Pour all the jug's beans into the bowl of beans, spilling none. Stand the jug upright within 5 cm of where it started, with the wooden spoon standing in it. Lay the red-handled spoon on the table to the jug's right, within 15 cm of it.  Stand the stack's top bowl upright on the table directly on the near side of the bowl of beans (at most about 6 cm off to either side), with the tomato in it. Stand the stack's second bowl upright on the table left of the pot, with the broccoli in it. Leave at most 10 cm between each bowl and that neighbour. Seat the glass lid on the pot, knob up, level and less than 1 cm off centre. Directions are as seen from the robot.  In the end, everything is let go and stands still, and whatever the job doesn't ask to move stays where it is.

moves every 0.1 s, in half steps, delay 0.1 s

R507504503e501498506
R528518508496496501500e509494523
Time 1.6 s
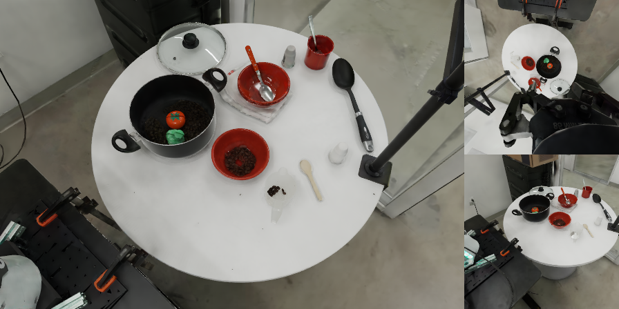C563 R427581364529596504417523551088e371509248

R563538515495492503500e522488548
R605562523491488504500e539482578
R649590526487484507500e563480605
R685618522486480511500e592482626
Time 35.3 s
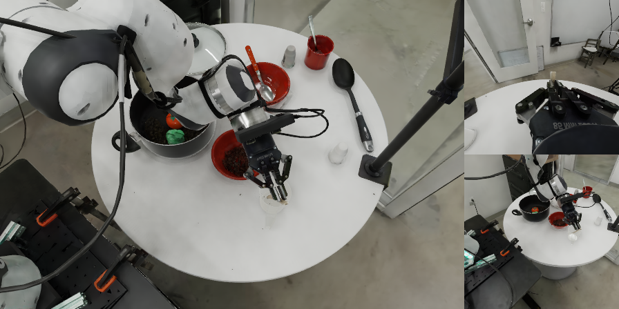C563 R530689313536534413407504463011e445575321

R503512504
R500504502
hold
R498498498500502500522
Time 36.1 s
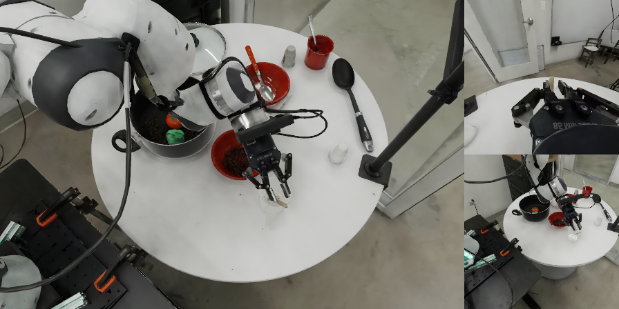C563 R530691314536534413407504463033e445578322

R504500497
R504498499
R504498499
hold
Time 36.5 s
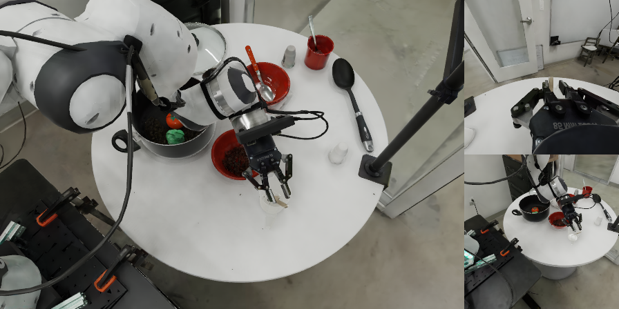C563 R531691314535535413407504464033e446578321

hold
hold
hold
hold
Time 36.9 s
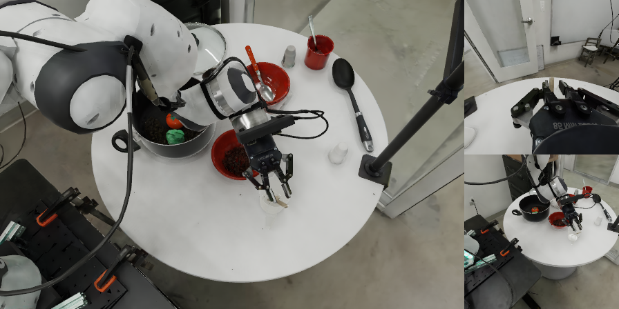C563 R531691314536534413407504463033e445577321

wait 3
R492486518
R485472536
R475458573511498504510
R469446607522496506510
R468450638546494513507
R469460654566494521500
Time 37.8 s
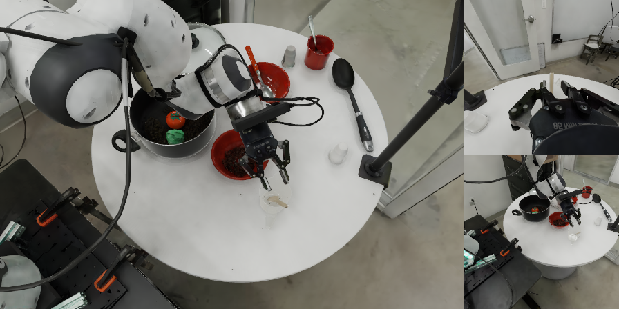C563 R527686330538545419408508461043e444571321

R469474662583492527500
R470480658590490530500
R471482653593488532500
R467484652593488532500
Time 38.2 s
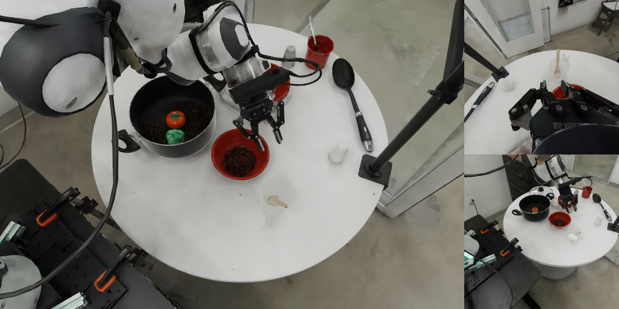C563 R526684354536575444409514461043e445561316

R463486653593486532500
R462488657592486530500
R462488659592486528500
R464486661590486528500
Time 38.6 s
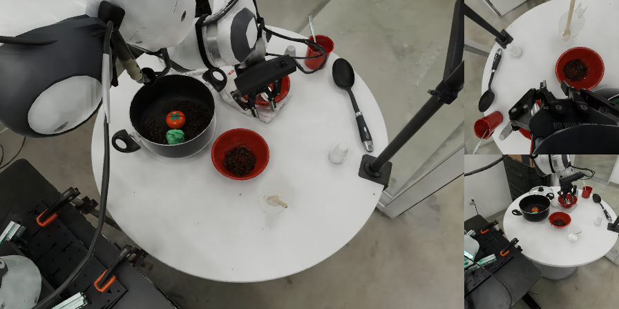C563 R522683379526596487409520464043e450555307

R469486662591486526500
R474488667591486526500
R480500666587486525500
R484510667582488521500
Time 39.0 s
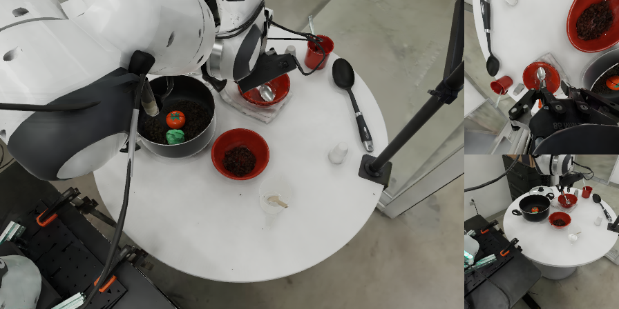C563 R515679403512594531408523467043e457560299

R496526654566492515500
R503542640551496510500
R509548611531498504500
R510546588518500500500
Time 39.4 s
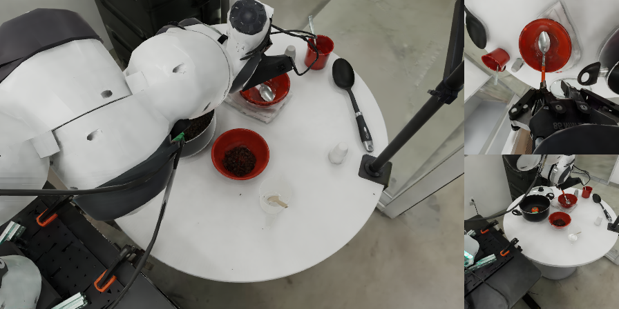C563 R512682423503583556408523470043e463576298

R516534558512500498500
R516520537507500496500
R515512521505500497500
R515508511
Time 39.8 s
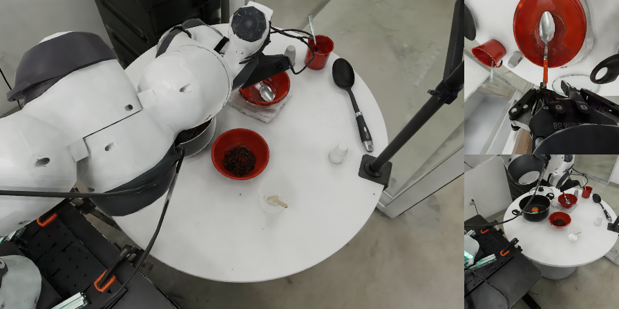C563 R512685429503581558407524471043e462583301

R509508506
R508510507
R503510505
R503508504
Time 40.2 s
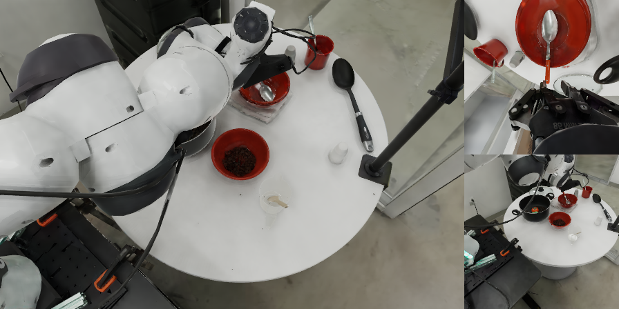C563 R513685429503581559407524471043e462584301

R502506502
R504502499
R504500499
hold
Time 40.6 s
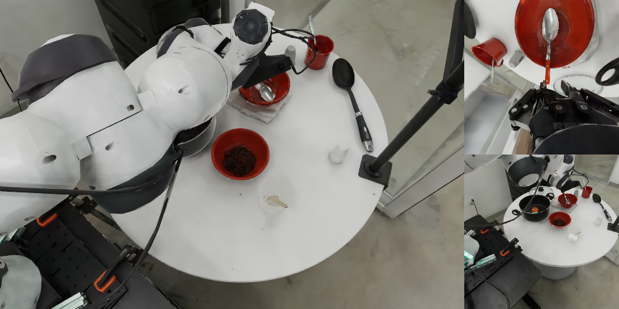C563 R514686430504581559408525471043e461585302

hold
hold
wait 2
R502516512500502498500
R509534525501504496500
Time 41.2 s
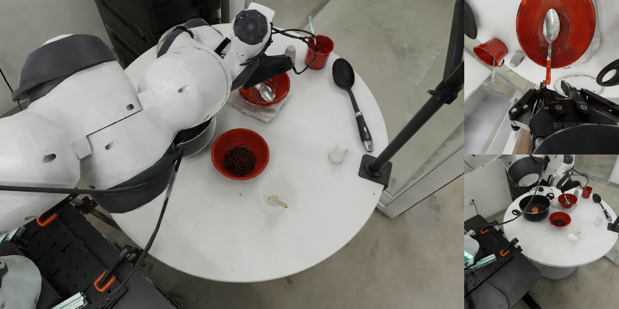C563 R514686430504581559408526471043e461587303

R512548536503506493500
R516558546505506493500
R515556542505506495500
R516550536503506495500
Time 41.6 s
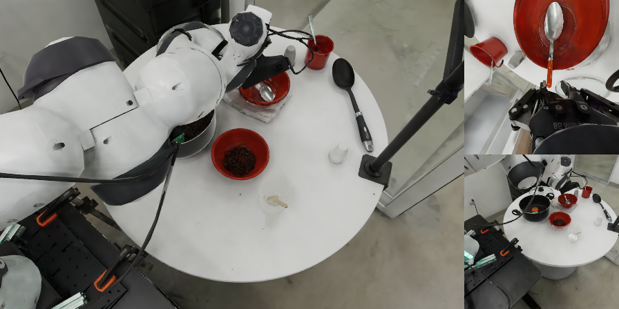C563 R514692434507580559408529472043e458592307

R518540527
R519534523
R517524515
R513518505
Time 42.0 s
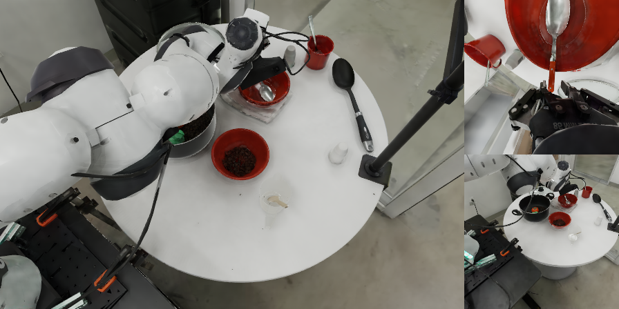C563 R515696439510579561409531475043e454600311

R510514500
R507512496
R503510495497498505460
R501510496497498505460
